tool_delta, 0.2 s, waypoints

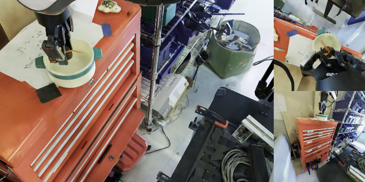R -173 478 467, 1 100 0, -8 0 -100, 39. Camera 544, 0 80 60, 100 0 0

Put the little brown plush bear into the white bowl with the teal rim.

R504502514500500501461
